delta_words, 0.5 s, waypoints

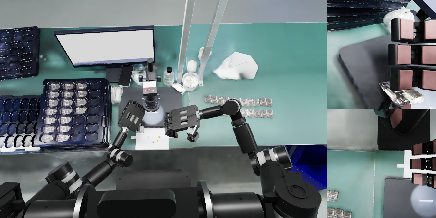R 126 1249 313, -27 54 -79, -47 65 60, 71, tips -29 89 164, -14 164 189, -20 188 165, -18 207 137. L -158 1439 486, 68 69 25, 32 3 -95, 0, tips -14 -101 156, -23 -89 112, -29 -107 89, -29 -126 65. Camera 1466, 1 94 34, 100 -1 0

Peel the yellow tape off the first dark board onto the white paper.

R right 0 tipaway 0 close 1t500500500i500500500r500500500 L right 1 up 3 near 1 tipaway 0 open 27t496501500i491467529m491463531r491463529
